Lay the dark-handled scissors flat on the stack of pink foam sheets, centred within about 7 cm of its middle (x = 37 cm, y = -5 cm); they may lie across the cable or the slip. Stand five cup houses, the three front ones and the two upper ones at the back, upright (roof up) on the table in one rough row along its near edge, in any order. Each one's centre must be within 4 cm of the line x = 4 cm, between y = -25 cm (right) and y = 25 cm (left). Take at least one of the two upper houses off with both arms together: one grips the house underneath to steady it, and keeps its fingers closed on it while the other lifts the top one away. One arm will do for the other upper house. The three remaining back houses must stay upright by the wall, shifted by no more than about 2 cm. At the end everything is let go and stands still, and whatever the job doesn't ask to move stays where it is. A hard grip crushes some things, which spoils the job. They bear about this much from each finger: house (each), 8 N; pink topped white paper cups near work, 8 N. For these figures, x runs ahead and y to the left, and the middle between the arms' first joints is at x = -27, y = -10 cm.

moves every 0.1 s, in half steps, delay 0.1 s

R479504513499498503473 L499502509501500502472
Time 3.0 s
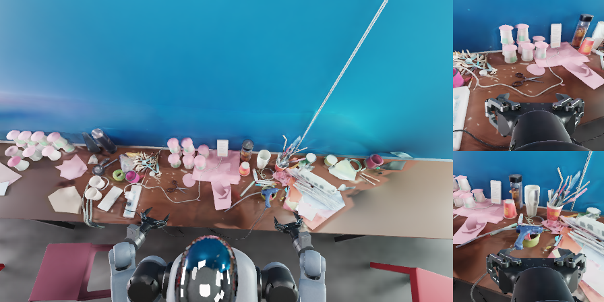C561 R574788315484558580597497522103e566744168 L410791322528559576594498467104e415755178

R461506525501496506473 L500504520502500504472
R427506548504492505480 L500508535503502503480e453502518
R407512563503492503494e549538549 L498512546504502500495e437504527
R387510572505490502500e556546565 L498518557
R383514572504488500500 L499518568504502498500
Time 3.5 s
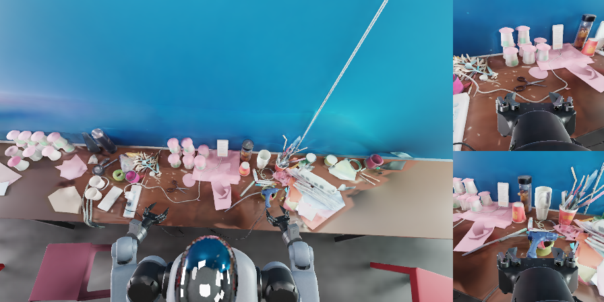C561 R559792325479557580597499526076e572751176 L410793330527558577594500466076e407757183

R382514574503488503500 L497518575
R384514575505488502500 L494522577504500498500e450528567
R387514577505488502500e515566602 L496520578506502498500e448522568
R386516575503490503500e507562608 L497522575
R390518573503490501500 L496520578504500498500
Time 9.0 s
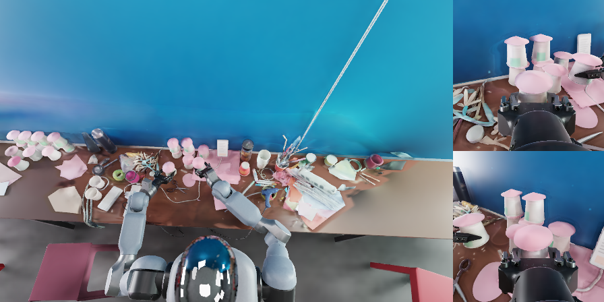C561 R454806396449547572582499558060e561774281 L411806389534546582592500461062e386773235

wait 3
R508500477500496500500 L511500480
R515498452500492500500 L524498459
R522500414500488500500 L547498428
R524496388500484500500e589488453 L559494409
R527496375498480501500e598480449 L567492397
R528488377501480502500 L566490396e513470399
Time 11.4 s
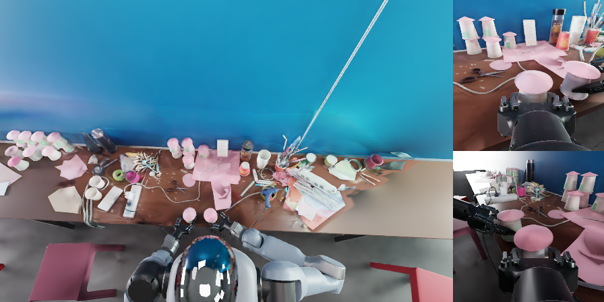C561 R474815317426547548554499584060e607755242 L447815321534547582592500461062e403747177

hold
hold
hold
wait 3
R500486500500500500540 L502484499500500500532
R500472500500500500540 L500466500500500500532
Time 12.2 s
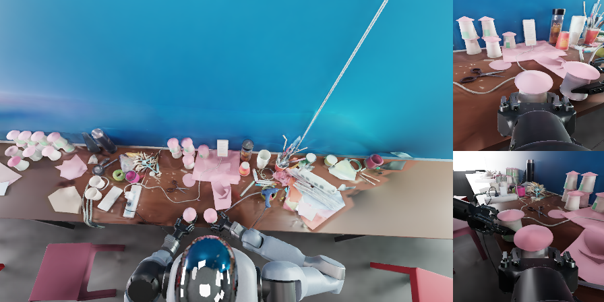C561 R474815317426547548554499584065e607755242 L447815321534547582592500461066e403746176

R500438500500498500532 L499426503500500500524
R499412503500500500513 L497396503500500500507
R489392526503504501500 L487388540
R479390542503506503500 L472398573504498500500
R466418578506510504500e454552535 L457434608507496501500
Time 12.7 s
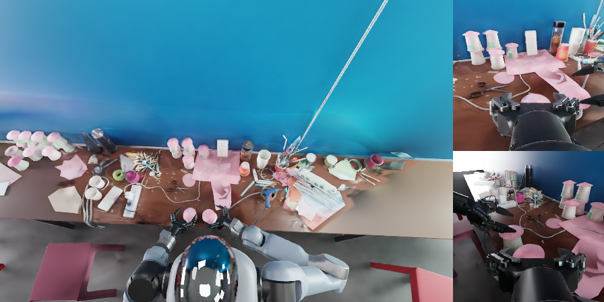C561 R473798319427548548555500583102e607754244 L445796325534548581593499462093e400745178

R455456599503516503500e429572548 L453472620
R456490612501520502495 L443494626504498500495
R457502614503518501495 L440498625504496500495
R460518615503518501495 L440502625502496499495
R462528614503518501495 L443500626500496500495e449536626
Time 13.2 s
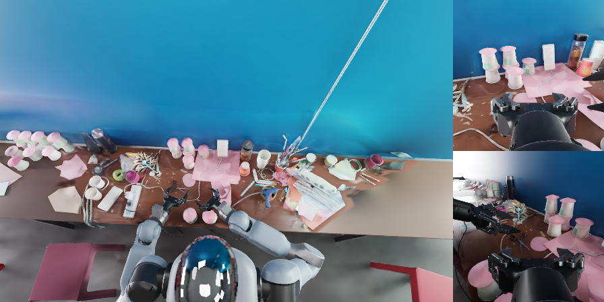C561 R462791344434545560567500574098e590769256 L433790356532544584593500464090e393765203

R465540611502518499495e426524562 L440502625500496500495e447518625
R463544607500518500495e427516564 L440502625501496502495
R460548606500518500495 L442506625500496500495
R463550607500518500495 L442504625502496499495
R467550601502518499495 L441504621502494499495e470486608
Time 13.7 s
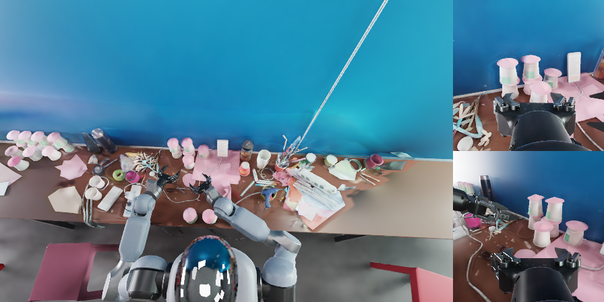C561 R450800372443543570578500563091e569776271 L419789388530543585594500467082e385771234

R470546598502518499495 L443504616500494500495e471478606
R479538572499512498495e450488550 L453506588
R488526553499508498495e472482547 L466504562
R497512529501504497495 L482504529
R498504510500500500495 L491502510
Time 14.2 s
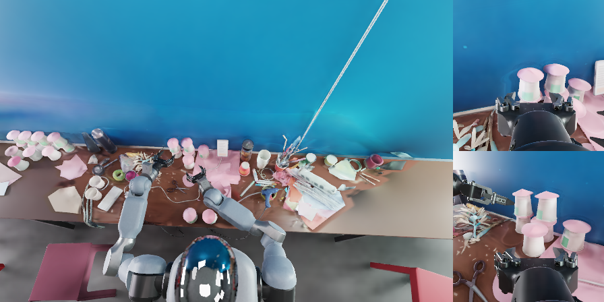C561 R444808390452542577584499554083e555775281 L409789410528542586595500469077e381769255

R501500502500500500495
R501498502500500500495
hold
hold
hold
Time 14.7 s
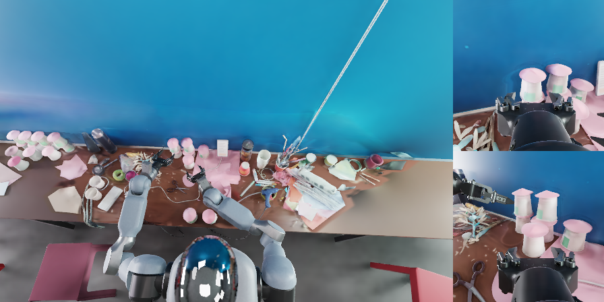C561 R444809391452542577585499553076e553775282 L409790411528543586595500470077e381769256

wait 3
R489510520 L505510522
R478520540 L514520544
R468530557 L521530560
R466538562 L523538569
R474534550501502497495e458472544 L516532554499498498495
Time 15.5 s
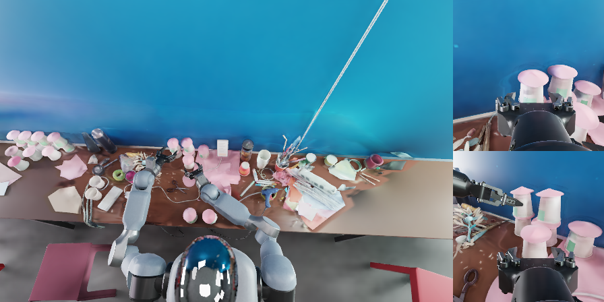C561 R438812399451542576584500554076e547773286 L412794420528542586595501469077e384769264

R485526537501502497495e473474538 L509524537499498498495e508492534
R496514521501500497495 L503514518500500500495e496492517
R499506507500500500495 L498504505500500500495
R500502500500500500495 L497502499500500500495
R497502497500500500495 L500500500500500500495
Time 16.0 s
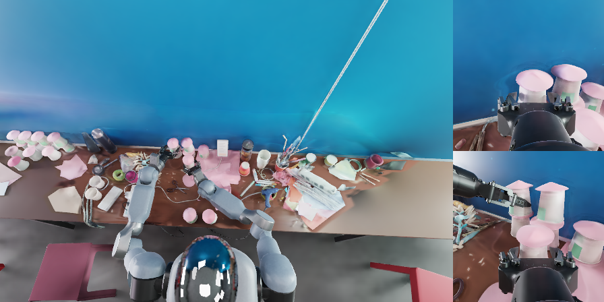C561 R436816406452542577585499553069e541769293 L414797427528542586595500469070e387769271

R497500497500500500495 L500502500500500500495
R497500497500500500495 L499502498500500500495
R499502498500500500495 L499500498500500500495
R499502498500500500495 L500500500500500500495
L500498500500500500495
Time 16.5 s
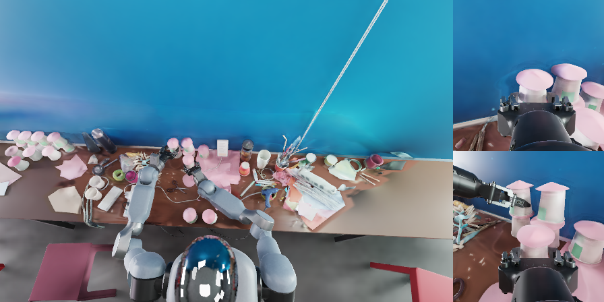C561 R435816405452542577585499553061e541769293 L414798427528542586595500469063e387769271

hold
hold
hold
R500482489 L498484501500500500508
R498464479 L500468500
R496450465 L496452491
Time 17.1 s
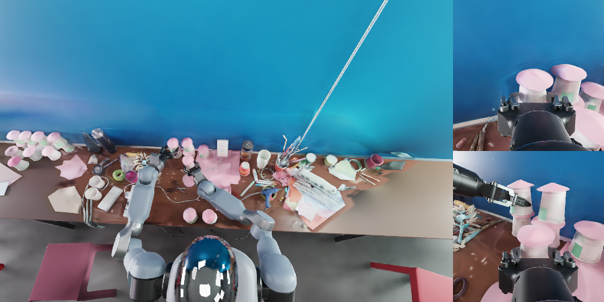C561 R435815404452542577585498553061e542769292 L414796427528542586595500469062e386768270

R496444454 L494448481
R496464469e523498499 L496468486
R496482491e512492508 L503490497e488492497
R504494505 Le491492499
R504494505
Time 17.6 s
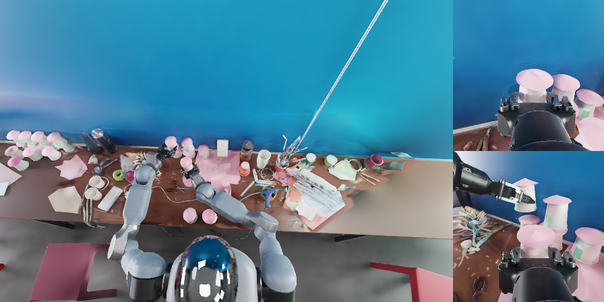C561 R434808397452542577584499554060e546770291 L413789424528542586595500469062e383767269

R502494504
R502494504
R502496504
hold
hold
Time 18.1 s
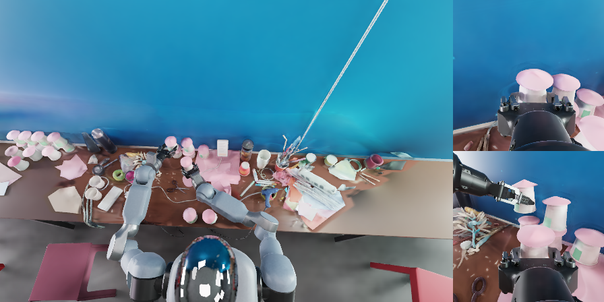C561 R434807397452542577585499553060e548770291 L413789424528542586595500469062e382767268

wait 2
R522498484 L501502476
R543496469500498500500 L501506452
R572498445498496501500 L504514418500498500500
R588492430498494501500 L507514395
R594490421 L512516380e464486385
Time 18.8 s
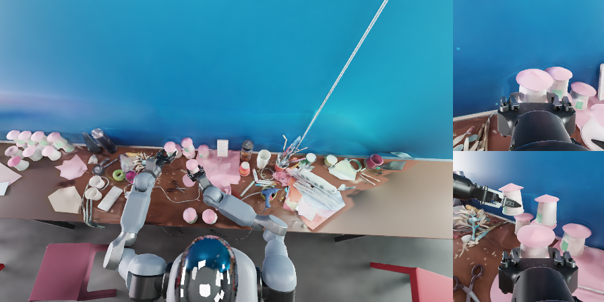C561 R447806390451542576584499554060e560770286 L413791412527542587596500471062e380767257

R593486417501494502500 L510512376500500500500e463474383
R594486414501492502500 L511514373
R597484417499494503500 L514516374500500500500
R595486416498494501500 L510516376
R591486413500494500500 L512516375500498500500
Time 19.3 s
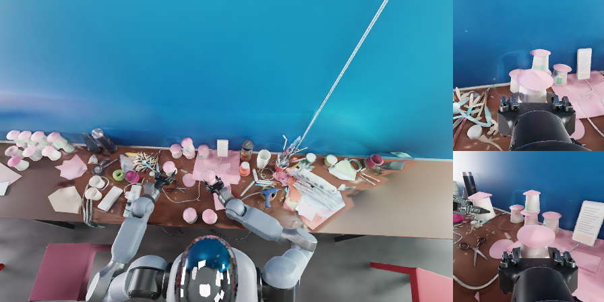C561 R473804371448543574581499558060e589765268 L414796381526542587596500472062e375761227

R584490406501492502500e588450406 L510516376
R577494395501492502500e580442403 L511516373
R564502386498492501500 L508516375
R549502379498490501500 L508518375498498501500
R532508371498490501500 L506524378
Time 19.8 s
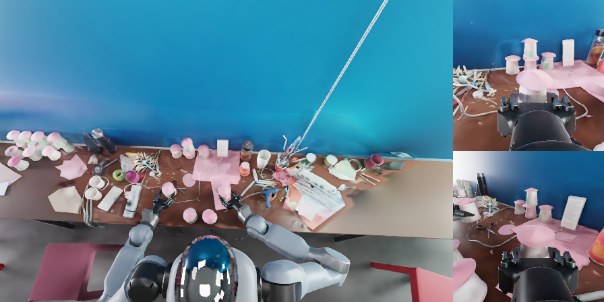C561 R495802346443542571578498563060e611749247 L415800350524541588596500474062e379749198

R523516364497490499500e537438430 L508528377
R510538385497492499500e517468443 L503544401e544452431
R501556406496496502500 L500558424e541478454
R498558440 L497554453
R500554463 L498546470
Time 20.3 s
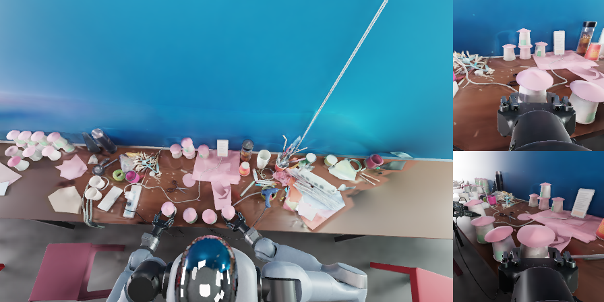C561 R498809319439541567574499568060e618739234 L417809326523541588597500474062e388737179

R499534483 L499528483
R498528486 L499522487
R499514492 L499512494
R500508496 L501504497
R501504497
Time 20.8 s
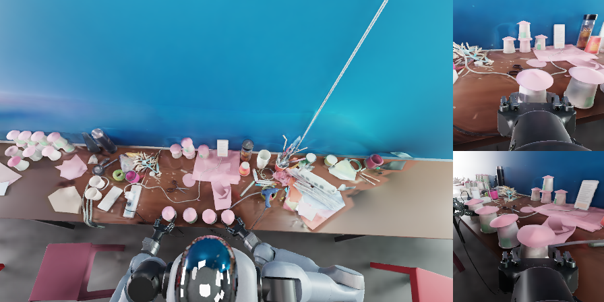C561 R498815315439542567574499568060e617741233 L416815322523542588597500474062e390737178

R499504498
hold
R501504497
hold
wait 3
R500484500500500500533 L500488500500498500532
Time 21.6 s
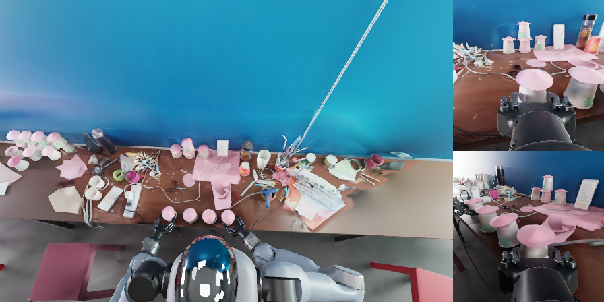C561 R498816315439542567574499568060e617740233 L416815322523542588597500474062e390736178

R500466500500500500533 L500476500500498500532
R496426502500498500525 L498444501500500500524
R496394506500498500508 L498418501500500500507
R476384541503500503500 L508400523
R458394570e487530516 L514396542503498501500
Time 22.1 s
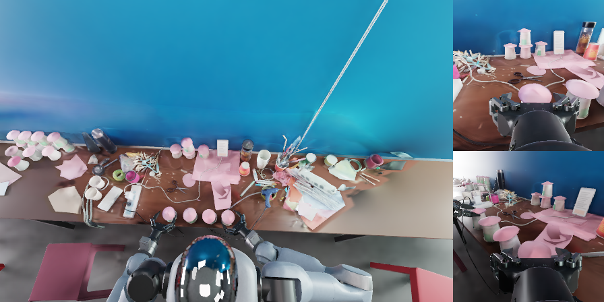C561 R498802316439544566573499568094e619736234 L416803322523543587597500475094e389733177

R443432600506498504500e461582530 L520422578504494500500e495556530
R437468616506498504500 L527456604504492498500e494606561
R442494625505500502495 L528476616506492498495
R443496626505502502495 L529490618506492499495
R443498626503502503495e417580577 L526506617504490500495
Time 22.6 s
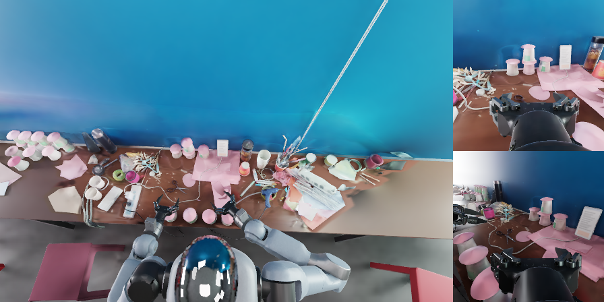C561 R483791342437540567573499569091e607754246 L421791344517541590598500482092e388749189

R442498625503500501495e417564581 L525514615502490499495
R446500628503500501495 L525524613502490499495
R444500628503500501495 L522532612503490501495
R446502628503502501495 L523542610502490499495
R444502624503500501495 L521544611502490499495
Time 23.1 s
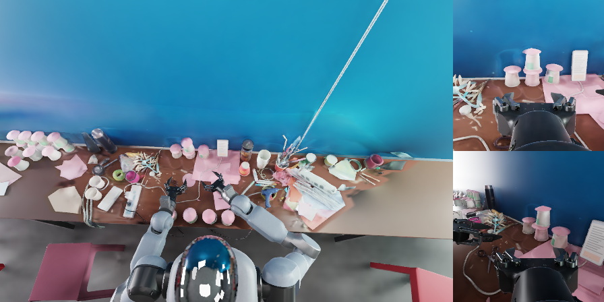C561 R467791373436537567573500569084e586767267 L428796373509539592600500491084e394773218

R444504624503500501495 L520546609500490500495e537542608
R446504628502502499495 L520546609500490500495e539532607
R447506620502500499500 L520544602500492500500
R448502618 L517544597500492500500
R466506593 L509534572501492502500
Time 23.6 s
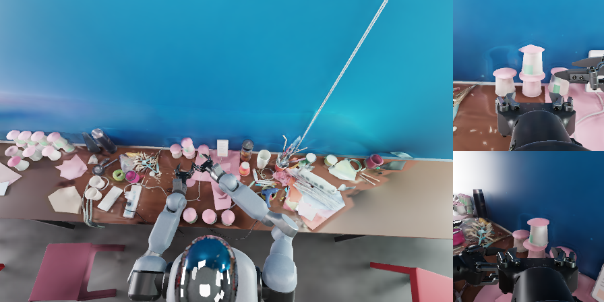C561 R451791403435535568572499570077e566767288 L435805400502537593600499498077e405783243

R476504567500502500500 L506526550
R493506534 L501516523
R498502512 L497506508
hold
hold
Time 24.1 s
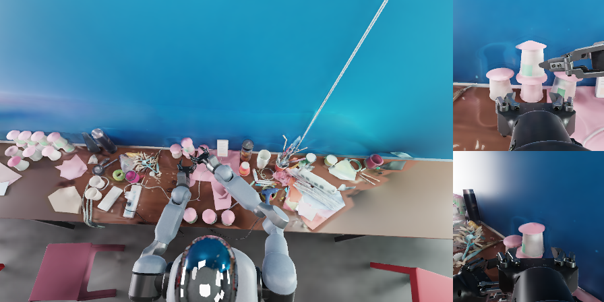C561 R447792414436535568573499569077e556763297 L436809409499537593600500501077e410784253

R500496500
R500496500
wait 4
R483508516 L500510522500504500500
R468516531 L501520543500508500500
R456526545 L494528561
R456534554 L495534570
R467532545499502498495 L499528555497500499495
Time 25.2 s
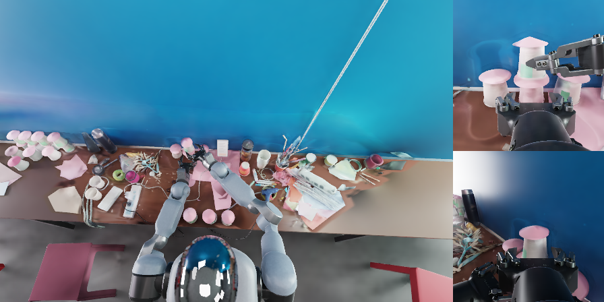C561 R439794420435533568572499570077e548761301 L436813418502537593600500497077e410783260

R481526532499502498495e470460537 L499522538497500499495
R496520517497502499495e494468527 L499512518500500500495
R507508510500500496495 L502506504500500500495
R503504503500500500495 L502502499500500500495
R500502500500502500495 L500502500500500500495
